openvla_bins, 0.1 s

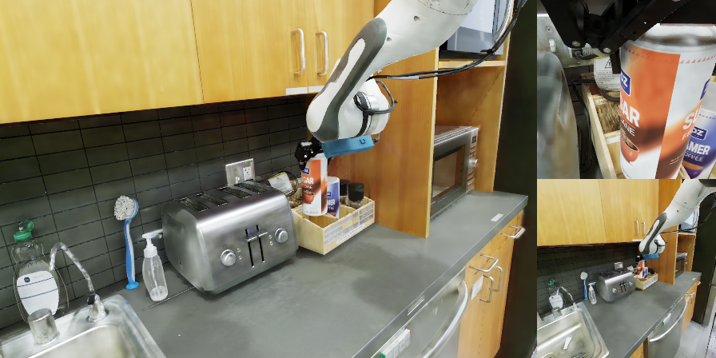R 134 -39 954, -16 63 76, 92 -18 34, 77. Camera 481, -8 -96 -26

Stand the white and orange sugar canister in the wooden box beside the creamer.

129 137 131 127 128 127 109
